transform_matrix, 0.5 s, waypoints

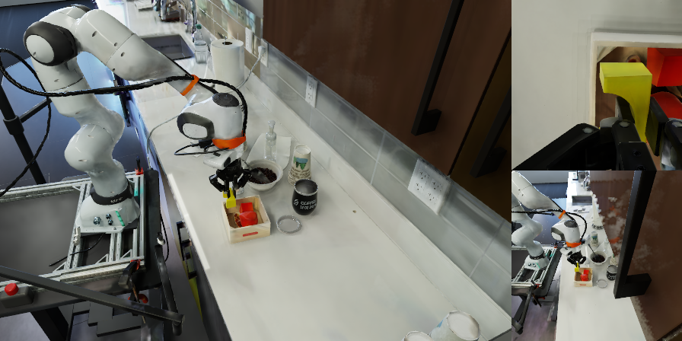R 388 -179 124, 1 1 -100, 100 4 1, 14. Camera 260 -1049 925, 18 76 -63, 97 -23 0
matrix: -0.044 0.999 0.006 0.388 0.999 0.044 0.011 -0.179 0.011 0.006 -1.000 0.124; gripper: 0.014

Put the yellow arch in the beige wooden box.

matrix: -0.025 1.000 0.004 0.396 1.000 0.025 0.004 -0.188 0.004 0.004 -1.000 0.123; gripper: 0.000
